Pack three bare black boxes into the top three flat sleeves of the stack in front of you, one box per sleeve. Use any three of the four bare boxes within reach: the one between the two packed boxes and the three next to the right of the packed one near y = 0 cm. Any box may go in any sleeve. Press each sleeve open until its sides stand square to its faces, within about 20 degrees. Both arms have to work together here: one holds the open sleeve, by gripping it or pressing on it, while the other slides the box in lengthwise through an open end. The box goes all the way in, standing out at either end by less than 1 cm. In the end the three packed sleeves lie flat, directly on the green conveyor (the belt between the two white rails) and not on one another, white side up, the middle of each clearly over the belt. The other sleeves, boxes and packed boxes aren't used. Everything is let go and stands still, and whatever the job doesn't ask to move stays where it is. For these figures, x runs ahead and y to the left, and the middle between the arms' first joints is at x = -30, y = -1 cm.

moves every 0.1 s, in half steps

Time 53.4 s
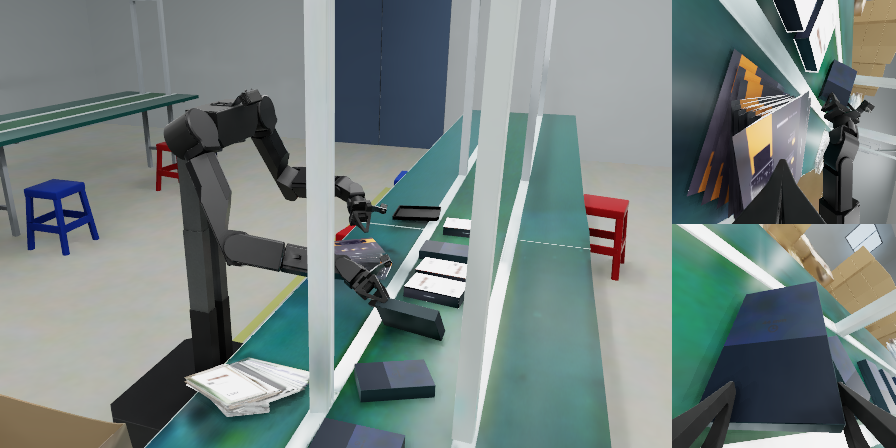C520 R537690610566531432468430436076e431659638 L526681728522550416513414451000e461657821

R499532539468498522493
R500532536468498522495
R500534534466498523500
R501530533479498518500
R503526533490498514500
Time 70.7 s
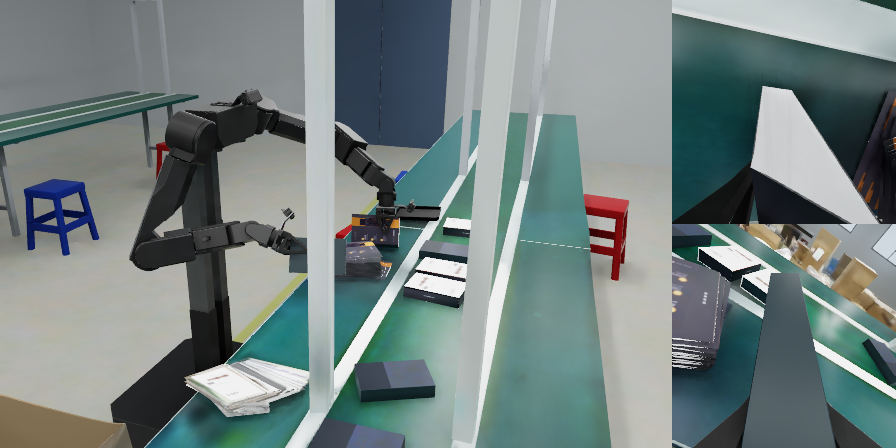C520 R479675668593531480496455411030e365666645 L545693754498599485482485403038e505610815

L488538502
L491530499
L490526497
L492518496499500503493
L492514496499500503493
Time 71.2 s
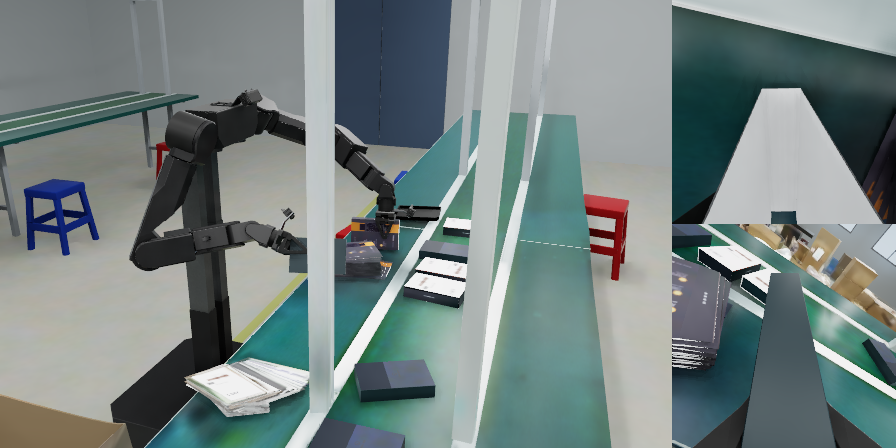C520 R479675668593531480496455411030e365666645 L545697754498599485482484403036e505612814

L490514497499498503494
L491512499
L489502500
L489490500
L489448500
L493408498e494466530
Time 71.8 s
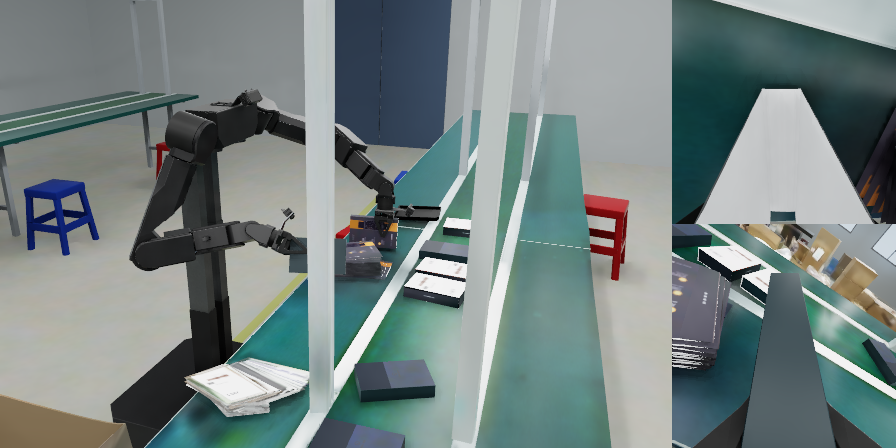C520 R479675668593531480496455411030e365666645 L543693755495599487484486402035e505611814

L524396468492502495500e505468509
L551406435486500490500
L540436417488502491500
L531456416489500493500
L522468430490498495500
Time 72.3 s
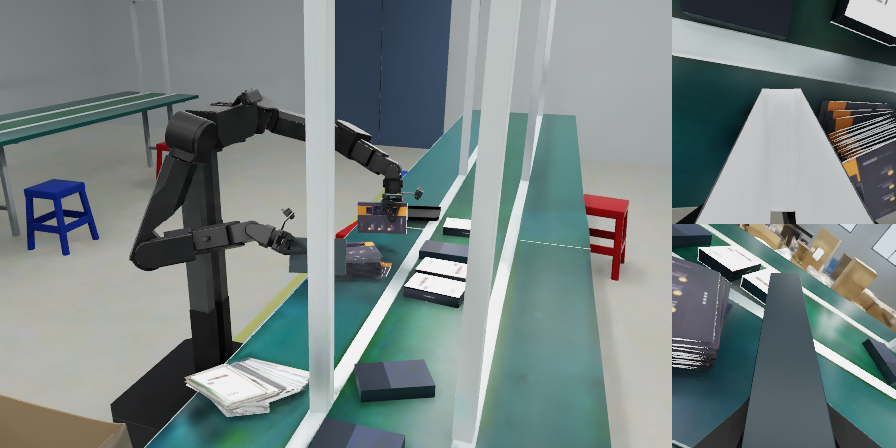C520 R479675668593531480496455411030e365666645 L550676741501598480482480404035e509607809

L519474434492498496500
L515474424492498495500
L510478416490500495500e513518448
L504482418490500495500e511522449
L504488422490498497500
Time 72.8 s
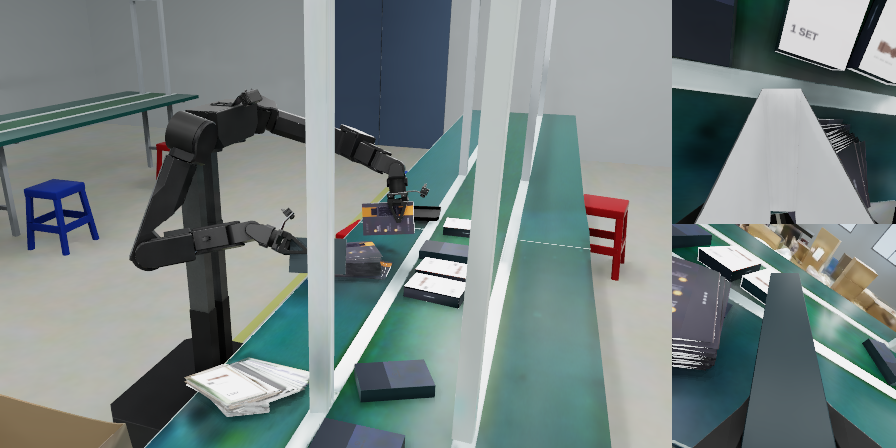C520 R479675668593531480496455411030e365666645 L554671723506596474482475405035e512609797

L501494425493498498500
L502492423492498496500
L501490421490500495500
L504490422490498495500
L503490425492498496500
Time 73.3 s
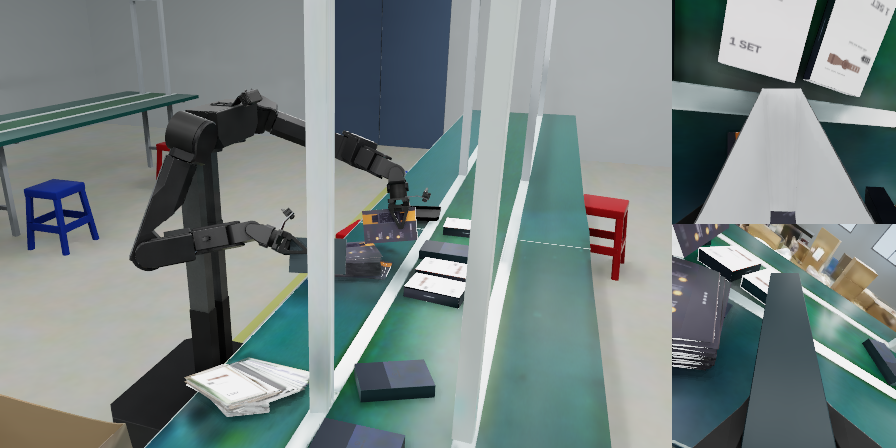C520 R479675668593531480496455411030e365666645 L554670704509594468482470406035e514612784

L501490425492498496500
L502488423492498496500
L498488424492498496500
L496488423492498495500e493522441
L492488424492498495500e490524444
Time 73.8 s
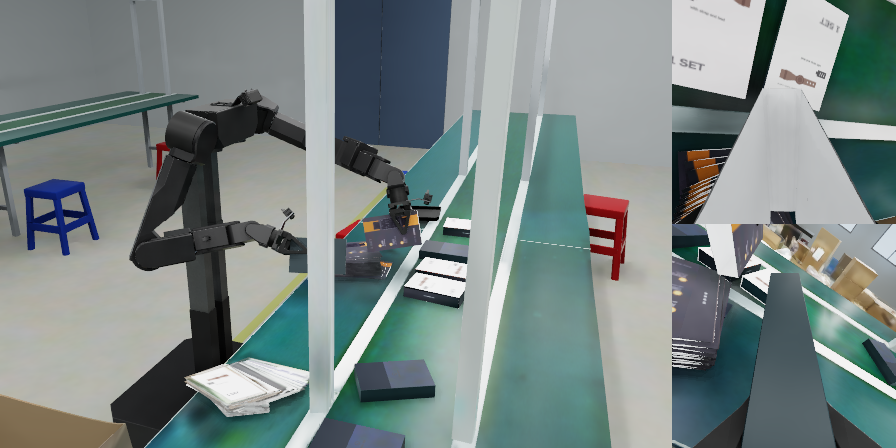C520 R479675668593531480496455411030e365666645 L554667685516592463481466408035e514614769

L478496423489498500500
L468514429492500501500
L471512438494498500500
L483506459
L485504465496500499500
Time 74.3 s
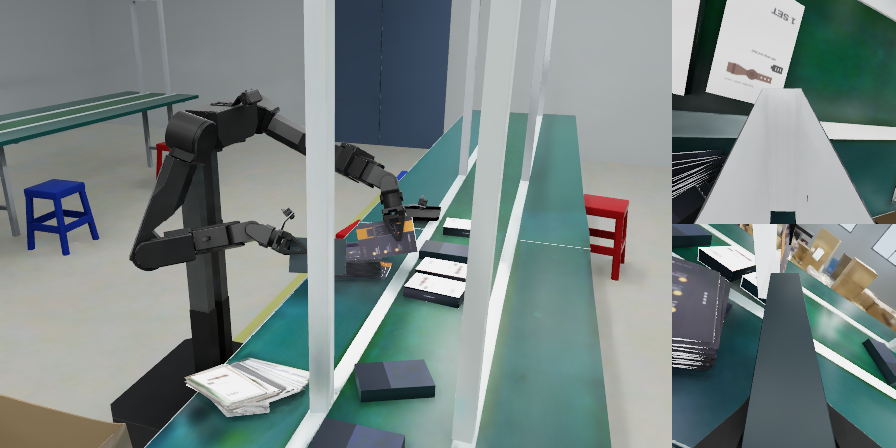C520 R479675668593531480496455411030e365666645 L548667670517589459480462410034e512617757

L489504470
L485506469496498501500
L483506470
L487506477496498501500
L492506484
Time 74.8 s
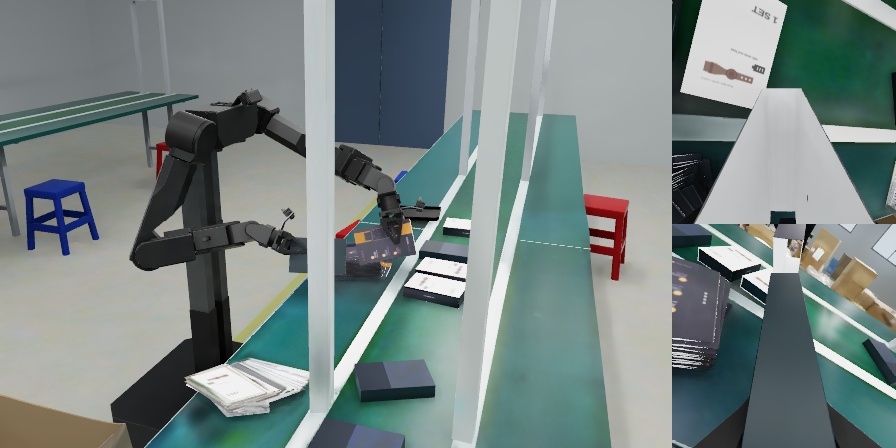C520 R479675668593531480496455411030e365666645 L546667664519588457480461410034e510618752

L491506486496500501500
L491506486
L491506486
L490506484
L491504488
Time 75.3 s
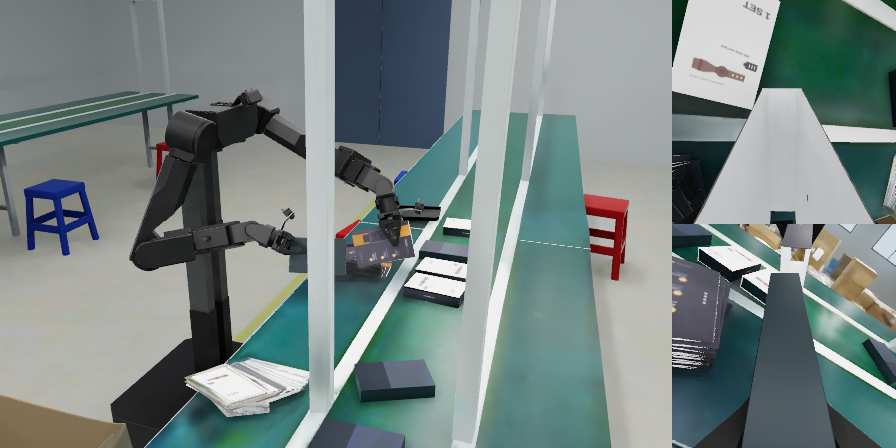C520 R479675668593531480496455411030e365666645 L545667661519588456480460411034e510619750

L495502493
hold
Le494514502
Le494514502
L490506495
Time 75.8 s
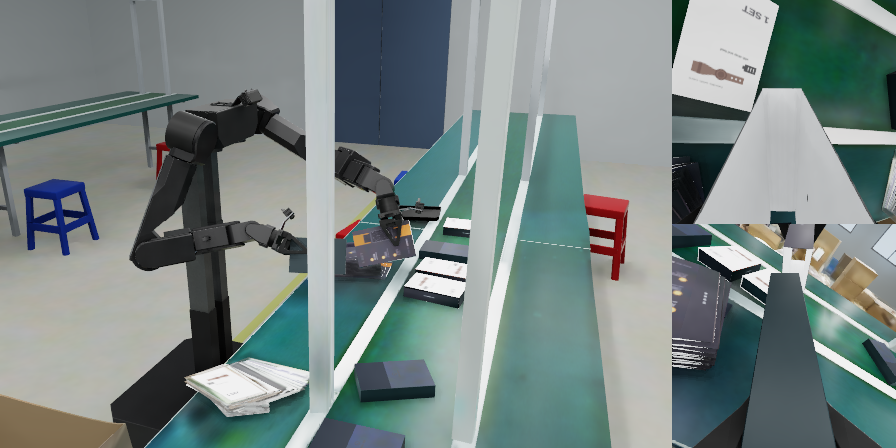C520 R479675668593531480496455411030e365666645 L545667661520588456481460411034e509620750

L493506498
hold
hold
hold
hold
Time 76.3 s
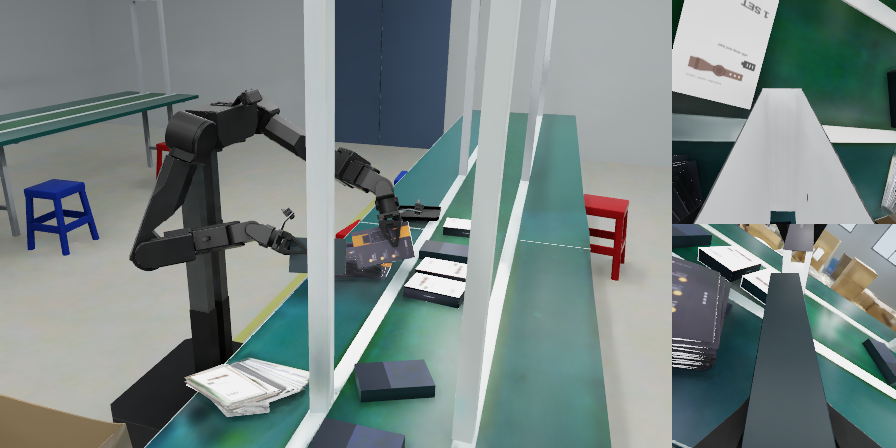C520 R479675668593531480496455411030e365666645 L545668661519588456481459411034e509621750

hold
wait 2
R515492495504498499490
R530484489506496498490
R541476483
R542476481
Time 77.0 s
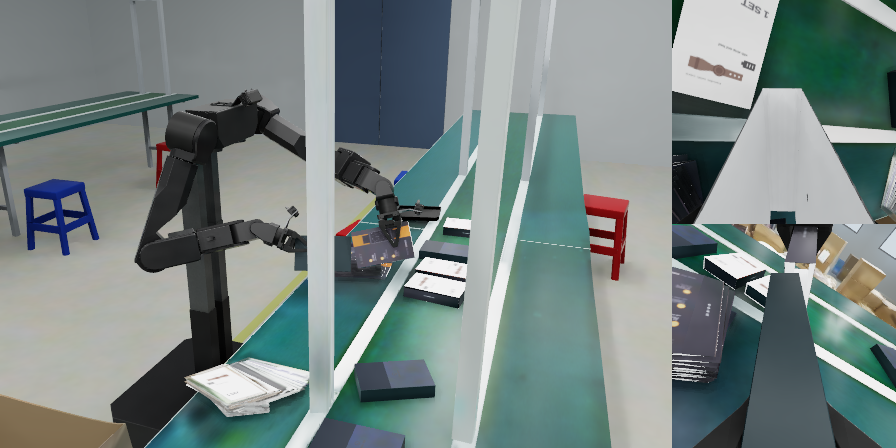C520 R483673668593531483498458409030e369667643 L545668661519588456481459411034e509621750

R526486478
R513490476
R511488473499506496490
R513486472498506494490
R516484486499514492490
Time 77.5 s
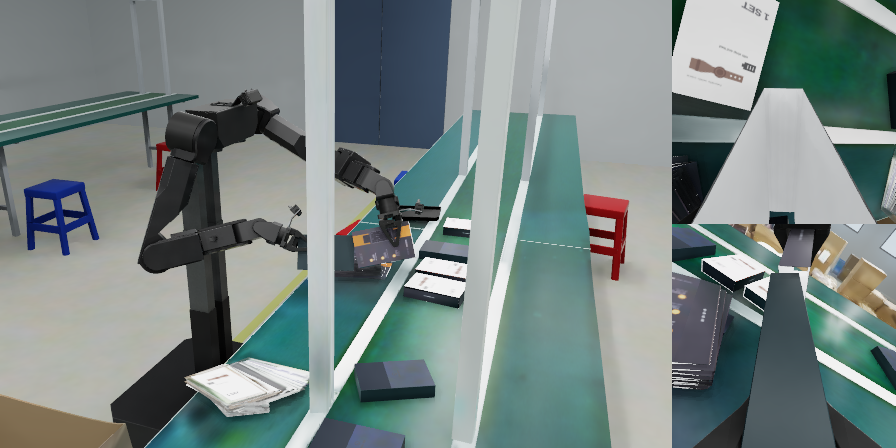C520 R485672667593531482497458409030e371668644 L545668661520588456481459411034e509621750

R518482498500520489490
R519486517506518487490
R512496521505512490490 L501502502
R509502512500504487490 L501502504
R509504507498496482490 L503502503
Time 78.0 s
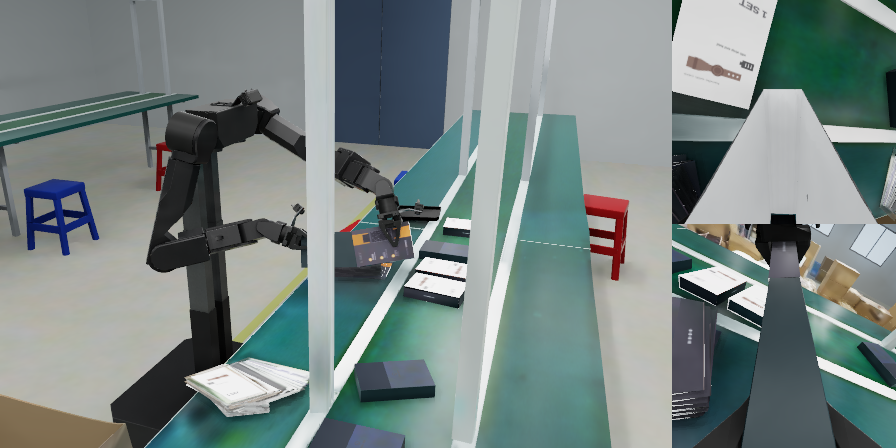C520 R487671669594522473483461410030e373672654 L545668660519588456481459411034e509621750

R513506500495490481490 L503502503
R516508496495490481490
R522506490493490481490
R528504488495492485490
R528498488494494489490
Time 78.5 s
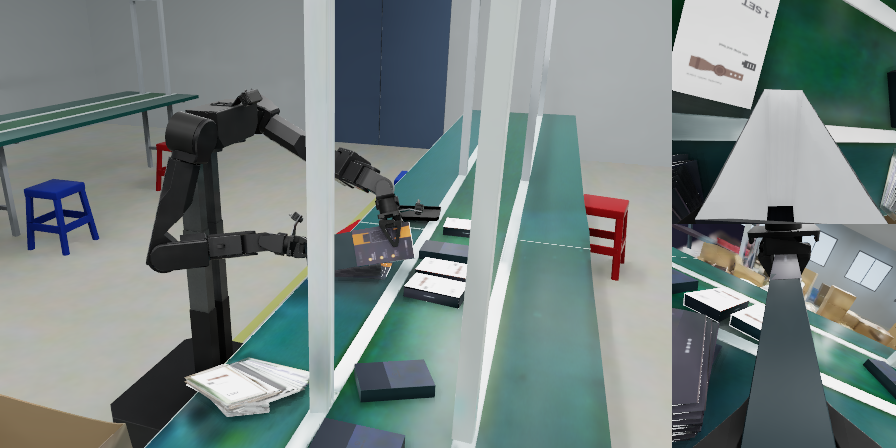C520 R491674669597508478483462409030e373672652 L545668661519588456481459411034e509621750

R526494489495498493490
R522492490
R522492490
R523492492
R523492492
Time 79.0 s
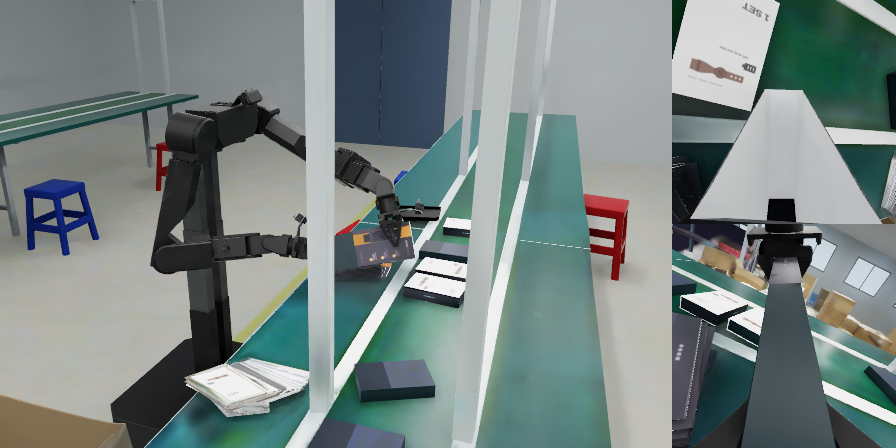C520 R494674668598506479483461410030e376672651 L545668661520588456481459411034e509621750

R523494494
R518494496
R513494495
R509496497
R509496497
R509496497
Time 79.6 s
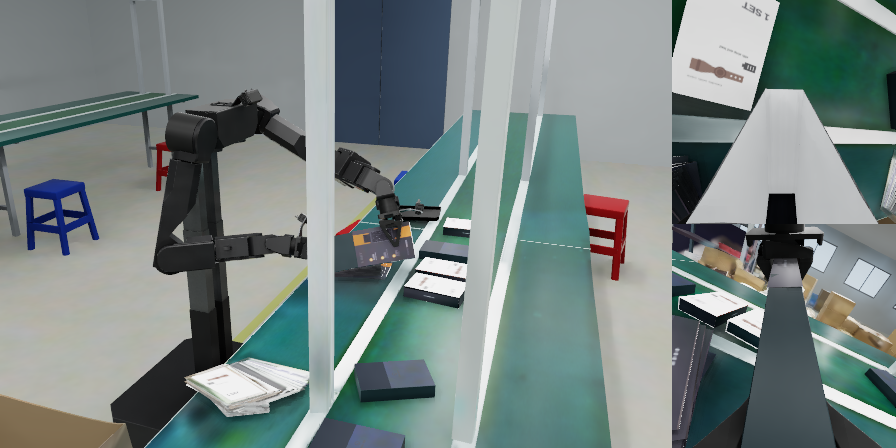C520 R496674667598506479483460410030e378672651 L545668661519588456481459411034e509621750

R508496497
R505496496
R503496497
R503496497
R503496497
R501496497
R501496497
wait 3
R529490498
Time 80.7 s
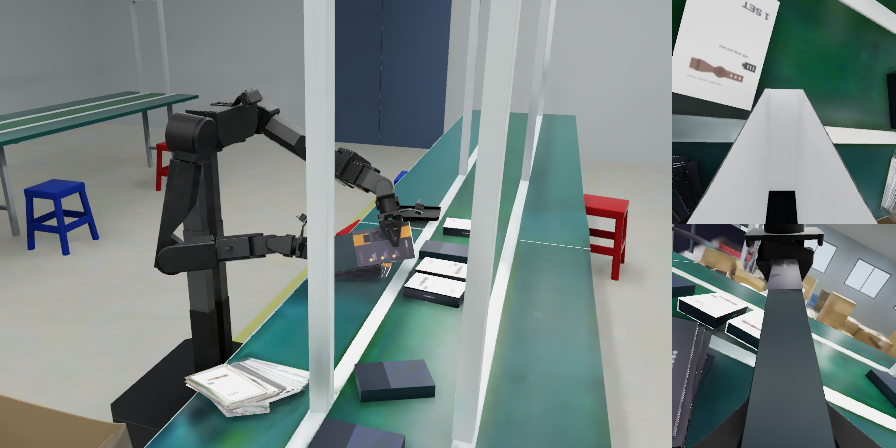C520 R498674667598506480483461410030e380672651 L545668661519588456481459411034e509621750

R557484494
R549486493
R545488494 L500500500499500498492
R553490494 L500500500499498498492
R545490494 L501502502500498500493
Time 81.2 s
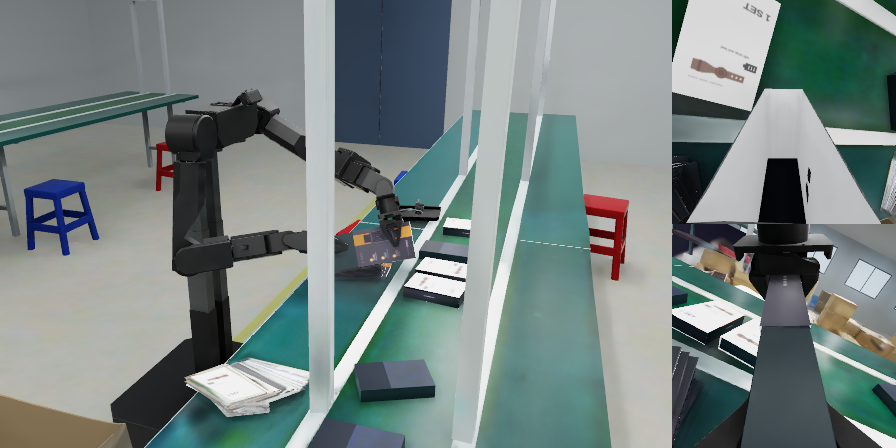C520 R510670666598505480483461410030e391673650 L546668661520588456482459411034e509621750

R518498496500500500527
R497506499501500502527 L499504503
R497506499499500503523 L501504502
R497510499499500503505 L504496501
R520508497 L506490500
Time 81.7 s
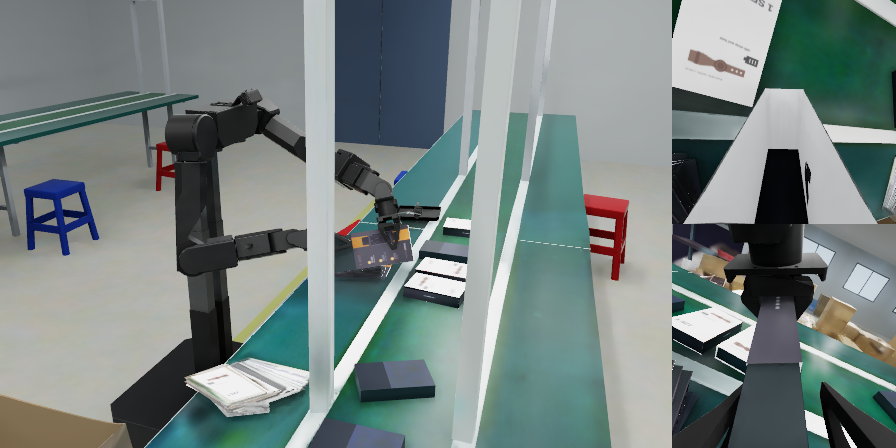C520 R514667666598503480483461409054e396673650 L544670661518588456482459410034e508622750

R545504494 L506492500
R563498492 L506492500
R562504490500502506500 L504492501
R549514489499504509500 L503494501
R541518489499504509500
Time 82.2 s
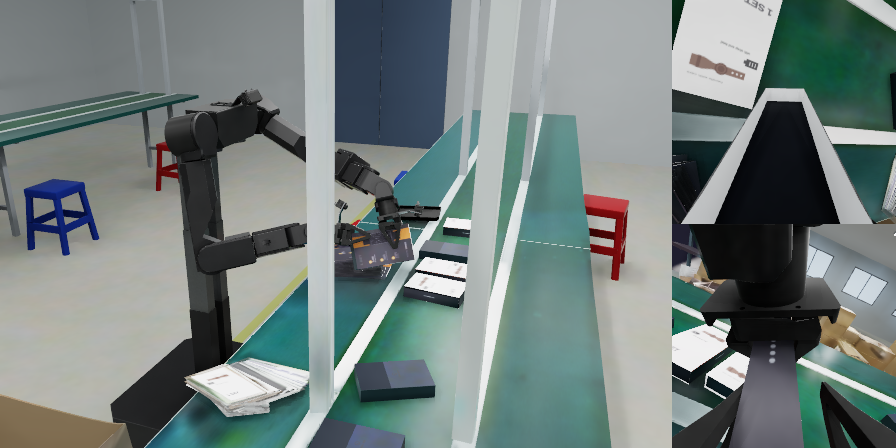C520 R528661665598501480482462409054e408672651 L545669661519588456482459410034e508622750

R529522492499502509500
R521524493499502509500
R511526490498502507460 L492502496
R504530488498502507460 L485506495
R500528481498504507460 L485508495
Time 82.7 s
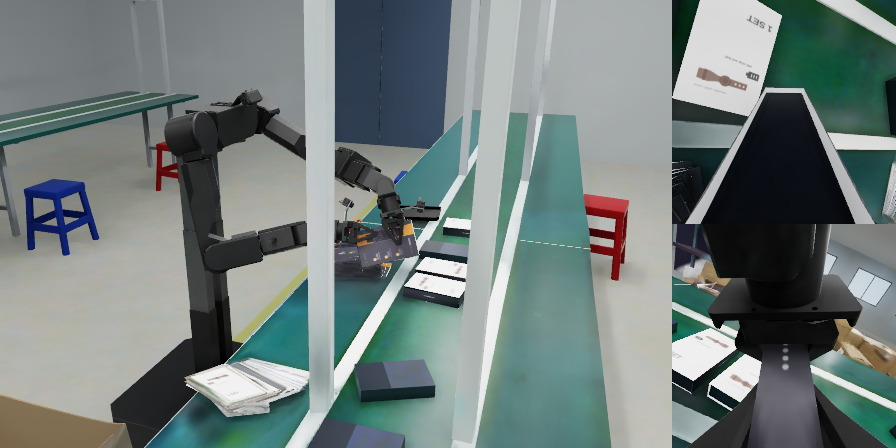C520 R532660667598501482484462409034e413672652 L548667661522587456482459410034e509620750

R499528479499506509466 L483512495
R499528479499504509467 L483512495
R499528479498504507467 L483510495
R496528478498504507490 L483510495
R493530479498506507490 L481510494
R491530480498506507490 L481510494499504504527
R487532481498504507490 L483510493499504504527
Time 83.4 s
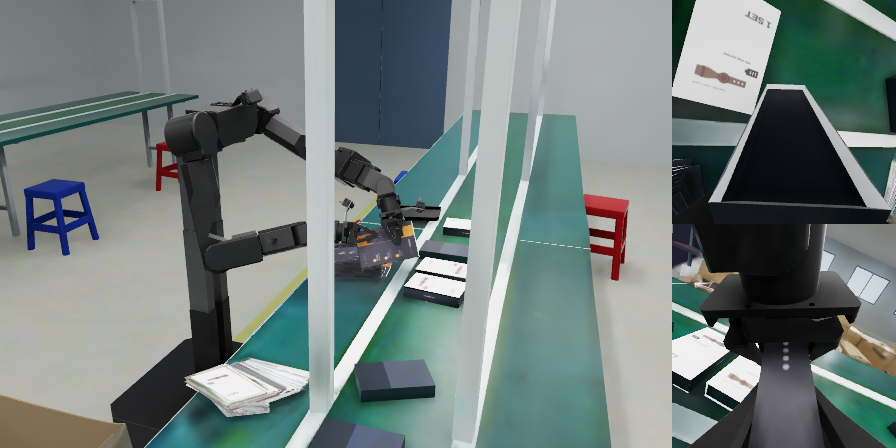C520 R532661666598502480482462409034e413672652 L547667661521587456481459411050e509620751

R486530486498502507490 L485494505499502503517
R488526490498502507490 L483478519
R488522490498502507490 L484452527
R488522491498500505490 L495438538
R488520491 L500436534
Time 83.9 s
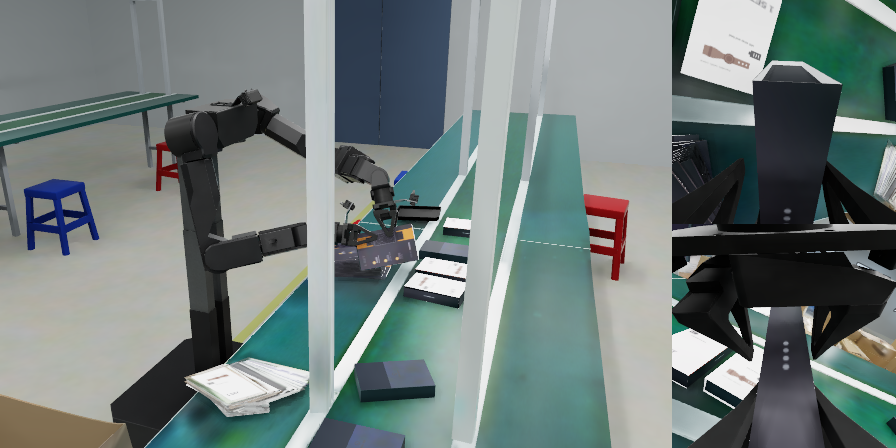C520 R532662666598503480482462409034e413672652 L541662665517588456483459410059e510620755

R494522483514500503490 L499430528
R502520476531500504490 L493436528
R506508476528500501490 L512470545499500492540
R508500482525500497490 L533500562502498487540
R510502488525500497490 L543526578503494486526
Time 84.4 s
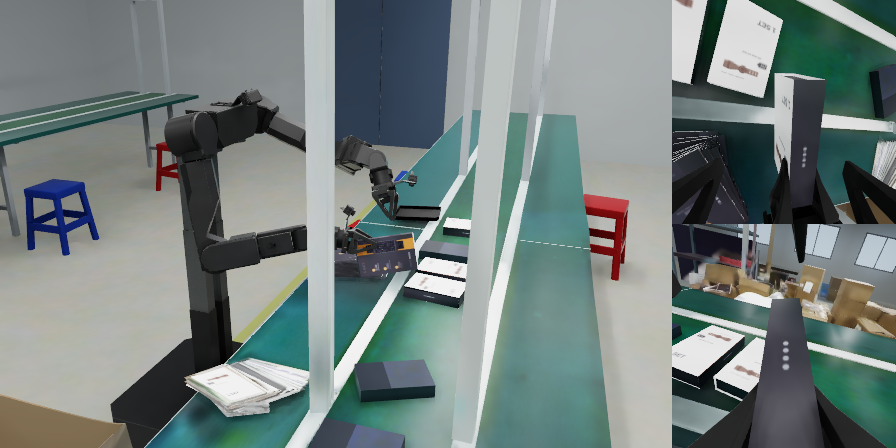C520 R532666661598509482484484403034e411672652 L543650674523586455480459411095e513615764

R509500495514500497490 L527530558503496490507
R511500496515500499490 L517532553502498495500
R513502495523498498490 L524524555502498489500
R516498490525500497490 L537526574503496486500
R511498494515500499490 L529526562504496492500
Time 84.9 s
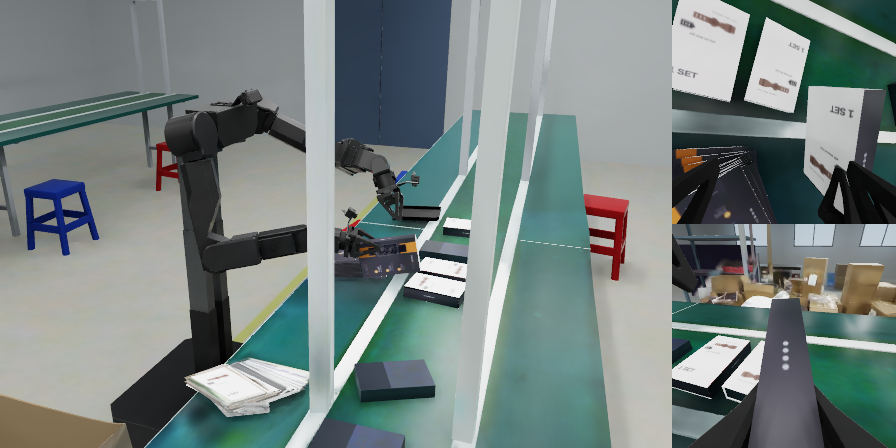C520 R533666658598510484484501401034e411672653 L549656688531585456478462410098e513619777

R511500494516500498490 L527526556502496493500
R512504493523498498490 L529522556500498487500
R517504488525500497490 L534532575502496487500
R514500493515500499490 L529526564504494492500
R512502493516500498490 L529520557502494493500
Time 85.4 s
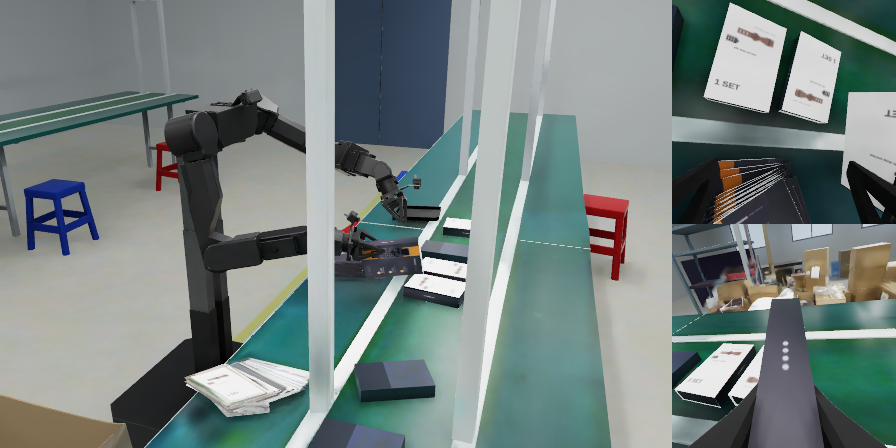C520 R535667655598512487485518403034e412673654 L555662699538582457476464410098e510622789

R515504495523498498490 L532516552500498487500
R516506486525502497490 L539526577502494487500
R514502491516502498490 L530528570504492494500e480522545
R512508493515500499490 L530526559502494493500e479522537
R517508494523498498490 L534524547498496490500
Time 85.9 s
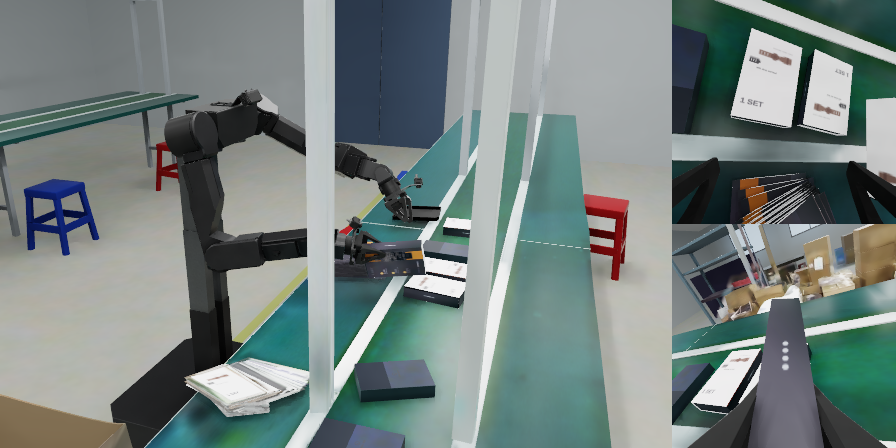C520 R537668653599512490486535408034e413673655 L560665709546577456471466411098e506626797

R520508484525500499490 L544538574502492489500
R514506491516502498490 L538532569504490494500
R514506491516502498490 L538534569504490494500
R517510494523498500490 L544528563502494489500
R521510486525500499490 L548542579505492490500
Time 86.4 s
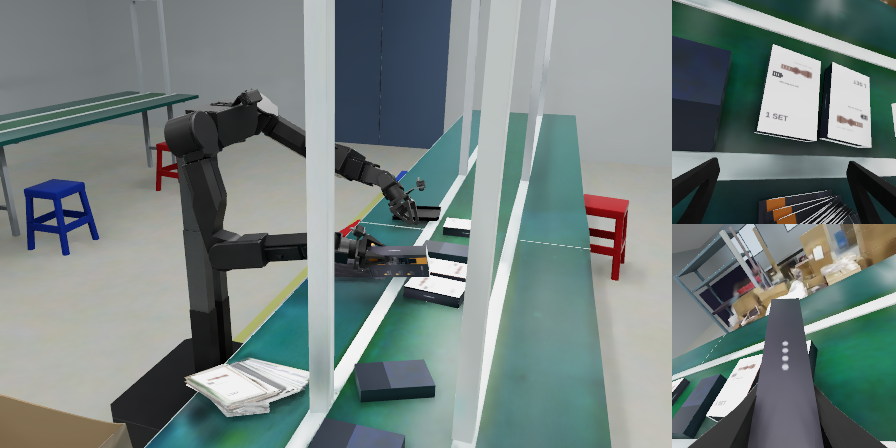C520 R540670649599513491486553416034e416672656 L567671719553573456470468410098e503628804

R515506488515502499490 L539536573506490494500
R514510493515500499490 L538534569504490494500
R519512493523500498490 L544530563502494489500
R522512484525502499490 L549542582504492488500
R516508492517500500490e515494495 L536538576506490494500e482512521
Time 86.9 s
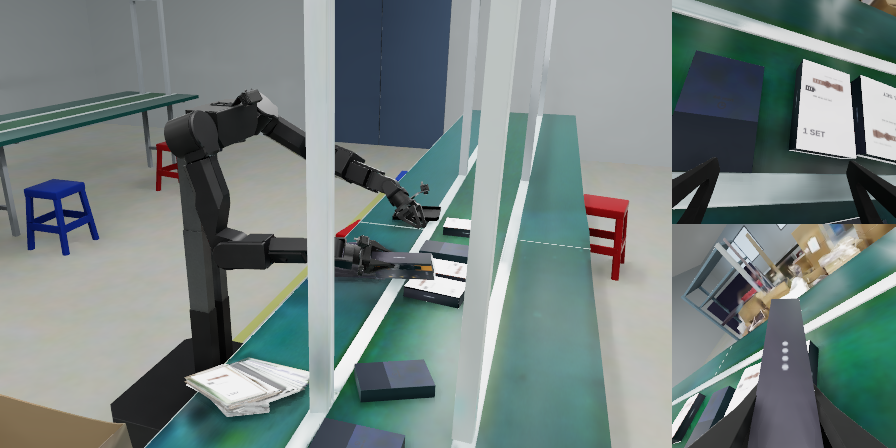C520 R543672644599513492485567427034e419671657 L575678730560568458469471410098e500629808

R514512493516500498490e512494493 L536536576507490495500e483514519
R516512490520500497490 L540532564501494491500
R518518485523502500490 L548542579502492489500
R511514483515502501490 L533538569506490494500
R514514493517500500490 L533550561508490497500
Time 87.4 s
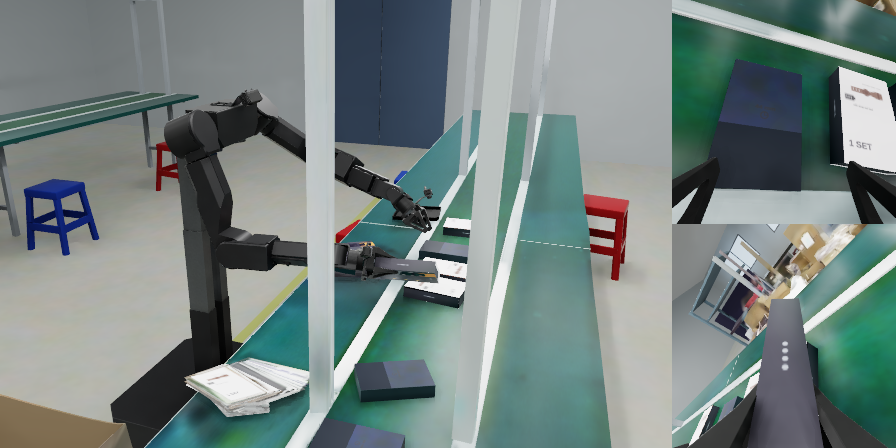C520 R545675640599513493485578439034e422670656 L583685741566563459469473409098e498632810

R518514498525500497490 L538556541502494495500
R521514488527504499490 L541572543504492499500
R522520486532504499490 L525550529504494501500
R524526483537504497490e526488497 L513524525506494500500
R524530483540506498490e530486495 L509502518
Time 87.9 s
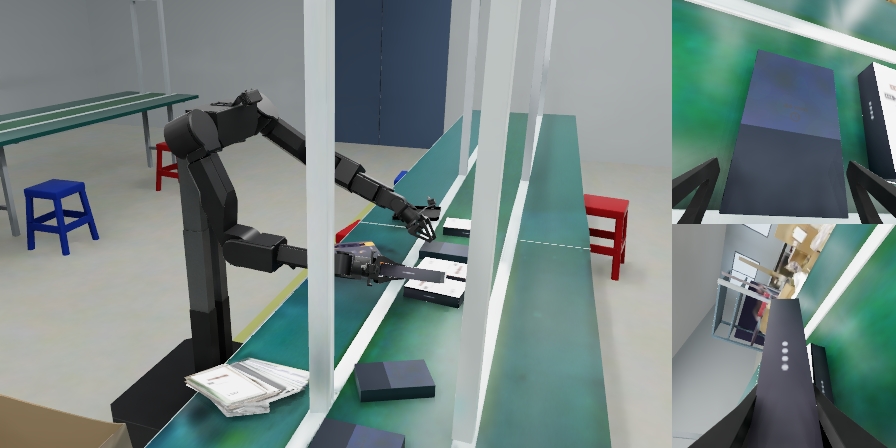C520 R550678635599511493487593465034e426669656 L588695745568563461471474408098e498634806

R521536482536506500490 L507498512
R518536481534506500490 L506498511
R519530489530506500490 L506500511
R517520500525504499490 L505500509
R513512506516500498490 L503500508
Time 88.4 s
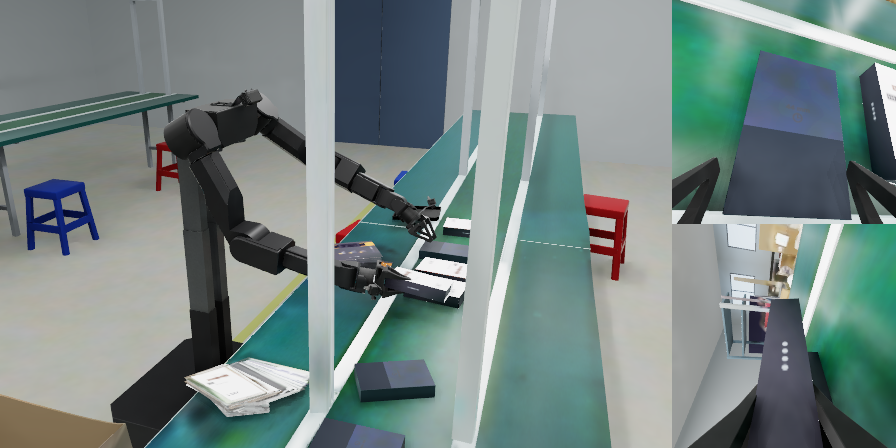C520 R552685629599513489486598489034e432666656 L588695746568563462471475408098e498634806

R510510505513500500490 L502498506
R511510502515502499490 L501498504
R513508502516502498490e514490491 L501498504
R515508505516500498490e516488490 L501500504
R515512505509498501490
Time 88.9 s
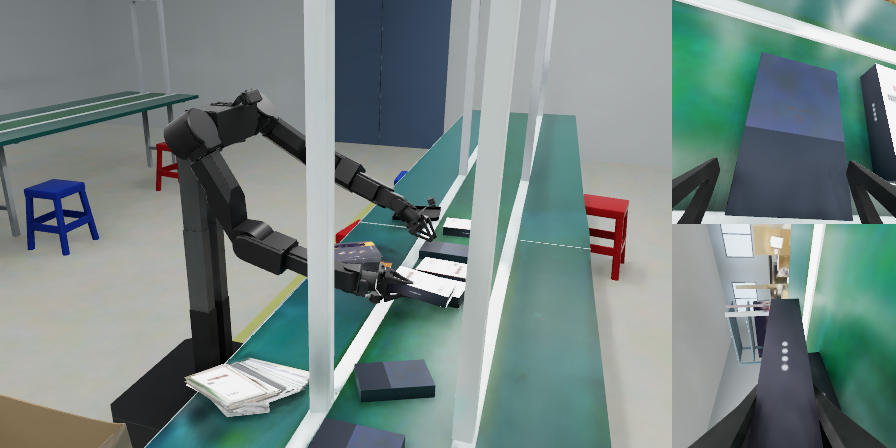C520 R554687629598513488487599503034e434665656 L588695746568563462471475407098e498634806

R510510498508500499490
R507506502
hold
R503498501
R503496501
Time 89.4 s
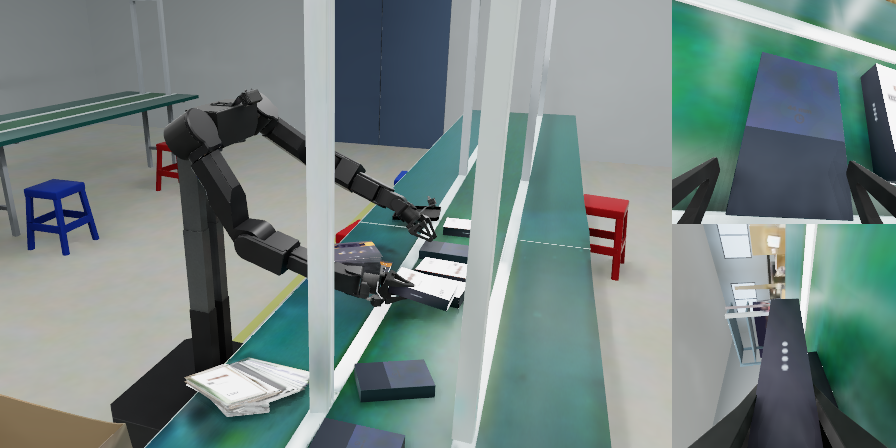C520 R555689629598514489487599506034e435664655 L588695746568563462471475407098e498634806

R503496501
R502496499
R502496499
hold
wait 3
Le484524497
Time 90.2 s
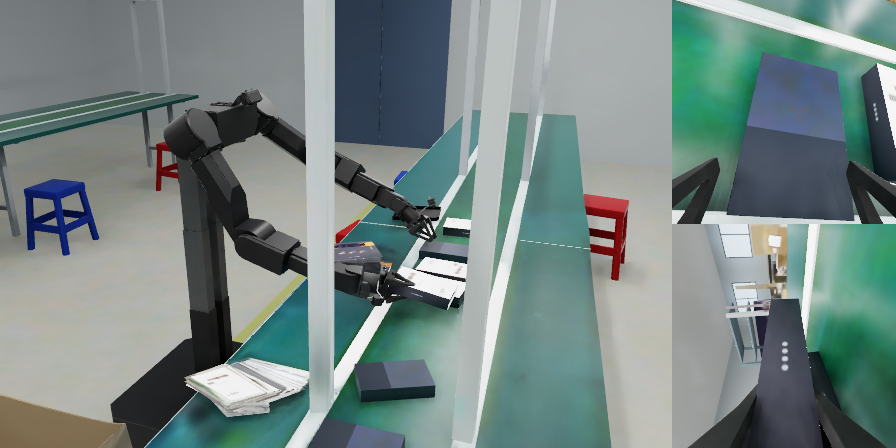C520 R555688629599513489487599506034e435664655 L589695747569563463470478407098e498635806

Le469550490
L497504492489496504500e459566481
L484520485494500506500e455572470
L490514495498498505500e453570464
L496504506e454566461
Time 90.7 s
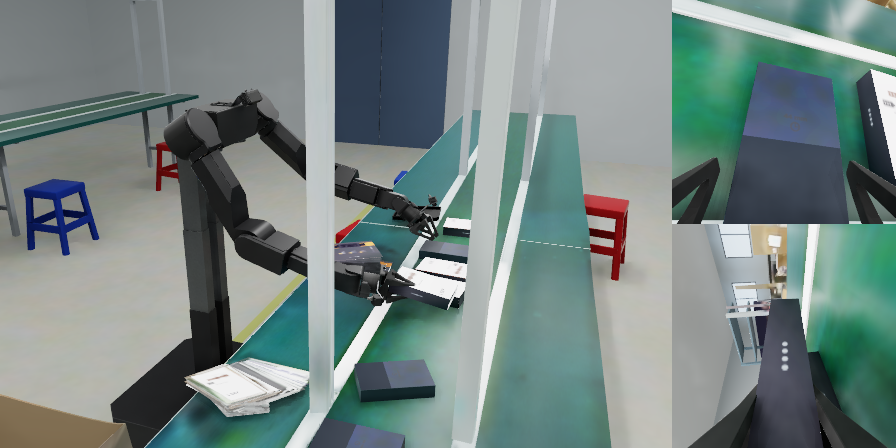C520 R555688629599513489487599506034e435664655 L590693745570561462470476408098e491646802

L495508510e455562457
L491518512
L489522510502498506500
L491516512e479528482
L496506508e483522483
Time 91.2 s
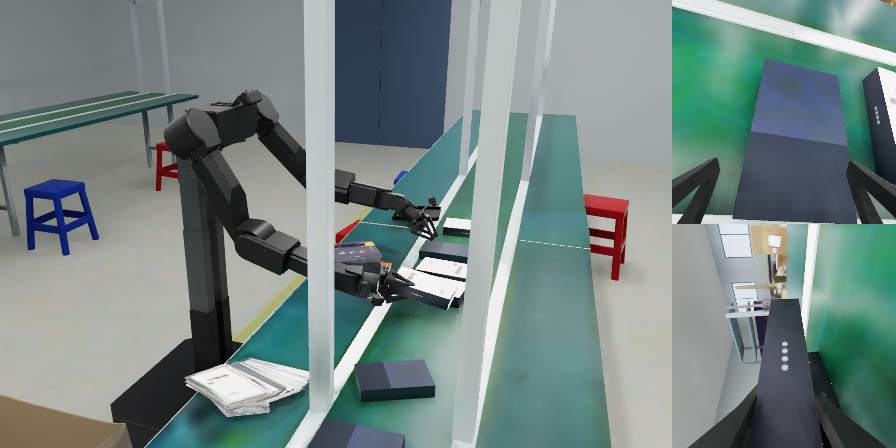C520 R555688629599513489487599506034e435664655 L589694747569562463471476407098e487651798

L499500498
hold
L500502506
L499502503
hold
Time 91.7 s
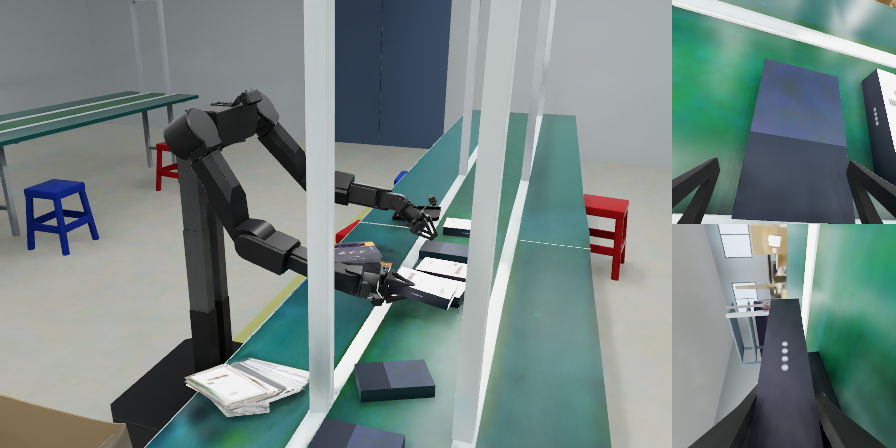C520 R555688629599513489487599506034e435664655 L589694747569562463471476407098e486652797

hold
hold
hold
hold
R498504484500506500490 L498518505496500501500
R495508470500512500490 L496536508492500503500
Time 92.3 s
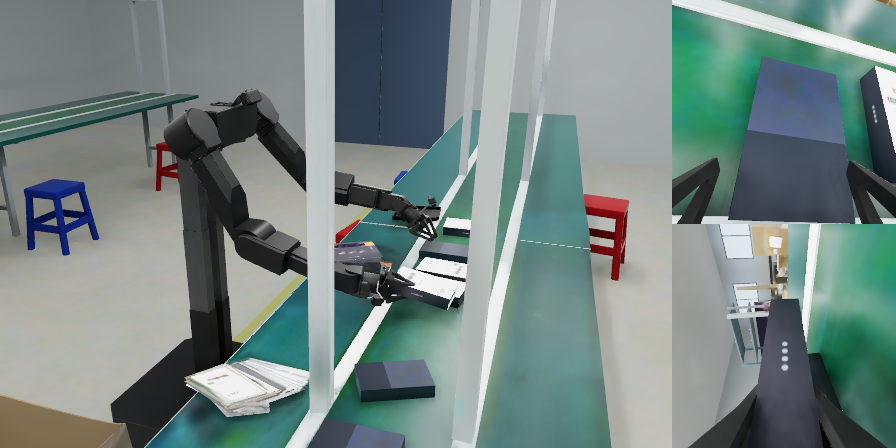C520 R555688627598512487488599506034e436664655 L589696747569561461470475408098e486653796

R497534475503508508490 L491538499495498504500
R498560490507502514490 L488526483
R497562492505502515490 L487508464
R493558492504502511490 L487498458
R493542492501500508490 L490498467503500497500
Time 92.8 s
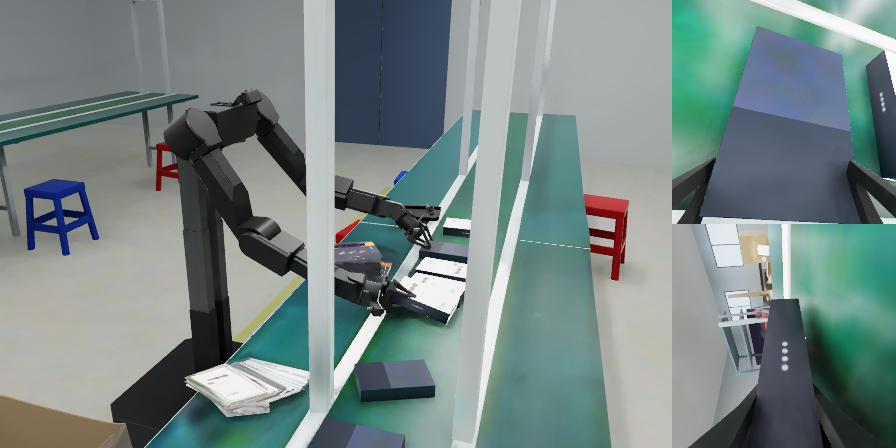C520 R556697626597519485482598510034e439662653 L586702744568563462474473407098e485655794

R494526489 L493494475509502495500
R500500487499500503515 L491500476509504495500
R502486489501500504515 L487508475509504495500
R509480484506502517534 L478522480505504496500
R515480482511502526523 L465536481
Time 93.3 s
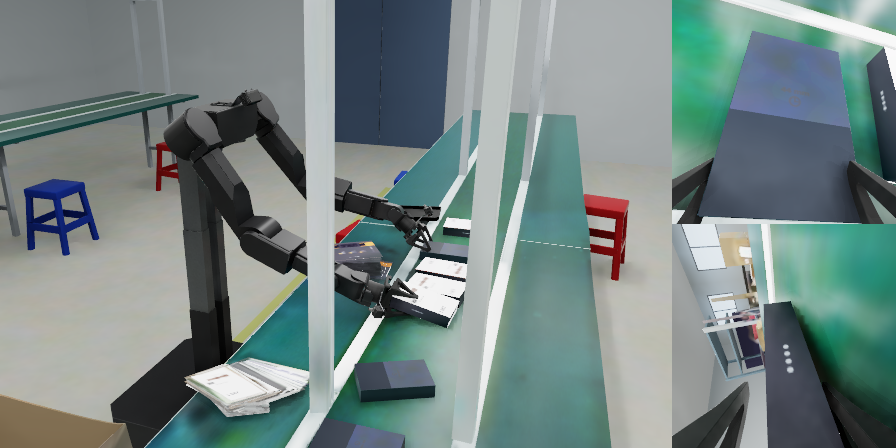C520 R556698625594532486471594515061e441660652 L586702741572561466473479406099e484656792

R522476484512500528532 L460544485
R525478482513500529522 L455552482502504506500
R510488488513500531524 L459552485503504508494
R492504495515502535514 L461552486503506509494
R472516499513502529507 L463550486508506510495
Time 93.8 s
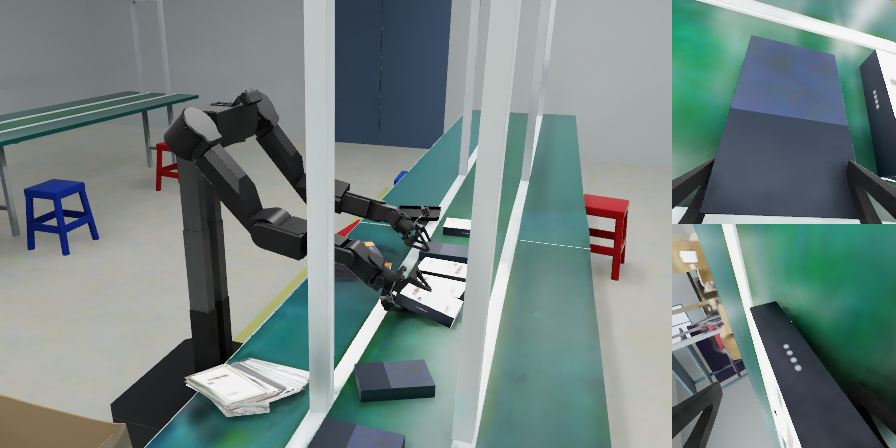C520 R560695624582556493447581527098e449653649 L585702741574558465472479406097e482657792

R467514503508500523500e491502488 L463546486512504510500
R464508507502500510500e473520497 L462544484517504511500
R459508504493498505500 L462542482520506508500
R451520511 L461540480522506507506
R457516516 L463540479522506509500
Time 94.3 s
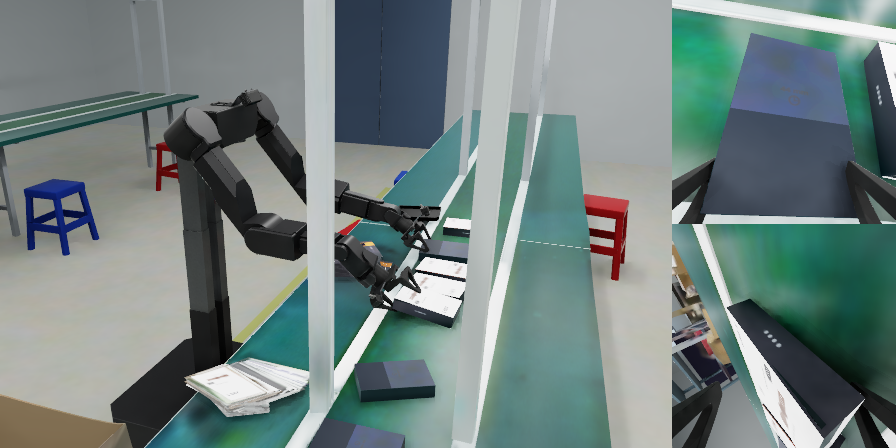C520 R551696627577564495440574532098e443658650 L584700740575561473473492404096e482657791

R466498517 L462540478522506509500
R471490519 L462540478524504508500
R478476516 L463538479525504510490
R480472520 L463538479525504510490
R482476521489486493500 L465538479526506508493
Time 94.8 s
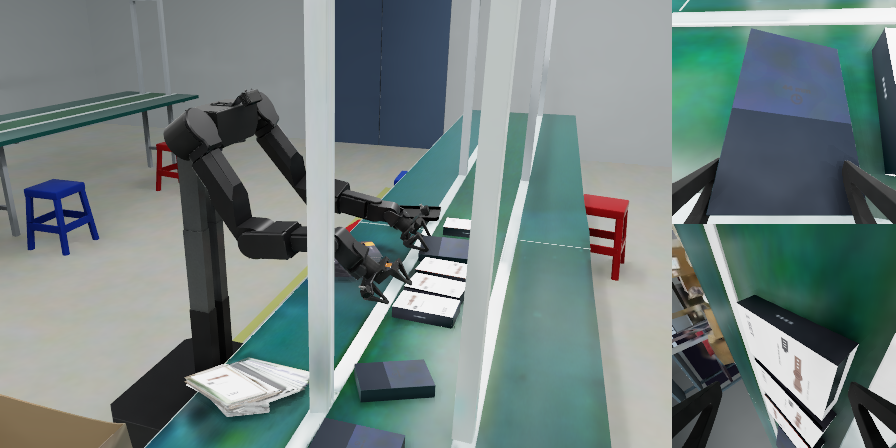C520 R546688628578562495442576530098e437662652 L583697738576563486474510404091e484657788

R485482523481476483500 L463538475526504508500
R471502515477472489500 L463538473529504509500
R462508495474474492500e441512453 L462538471531504508500
R468496494473474489500 L465536472531504508490
R471494508476474485500 L467536474531502508490
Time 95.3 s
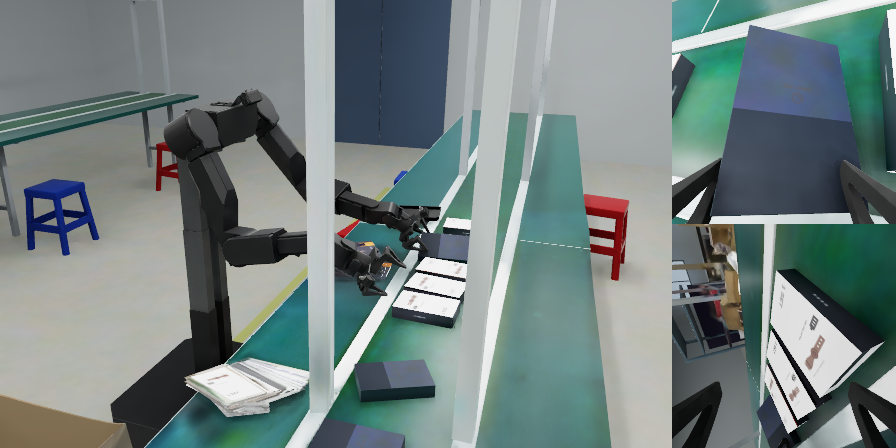C520 R543680630588547504453588502098e427664645 L582694735578562503477533408086e487655783

R471500515476474487500 L467536474534502507493
R471508513478472491500 L468538471536502506500
R470504506475474490500 L469536473536500506493
R471504502475476490500 L471532472539498507493
R470508511477474489500 L471532472540500505493
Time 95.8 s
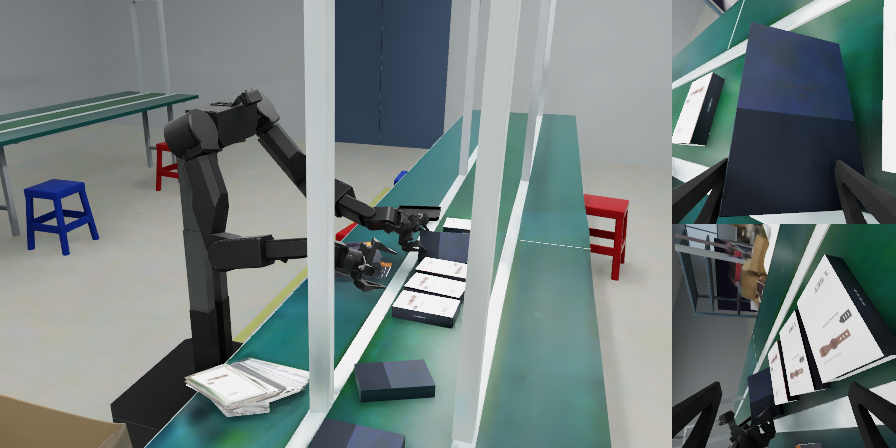C520 R539674633593533517472593475098e419664637 L580691730580555524482559421079e491652774

R472510512477472489500 L473532472539500501495
R472512510476474492500 L472532474540500498491
R473514508476476492500 L473528473540500498491
R472516512478474491500 L474532475540502498495
R472520510478474493500 L475532477541502496500
